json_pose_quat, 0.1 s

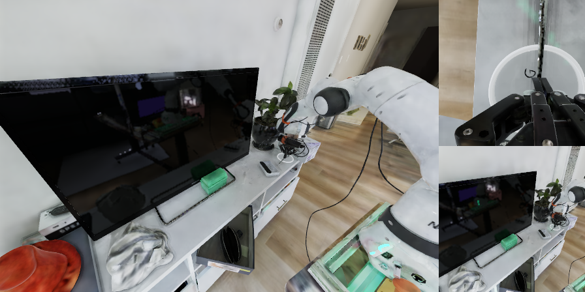R 609 -295 25, -2 6 -100, 94 33 0, 5. Camera 49 577 684, 74 -40 -54, -47 -88 2
{"arm": {"position": [0.609, -0.295, 0.025], "rotation": [0.028, -0.577, -0.816, -0.020], "gripper": 0.005}}

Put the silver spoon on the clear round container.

{"arm": {"position": [0.610, -0.295, 0.025], "gripper": 0.024}}
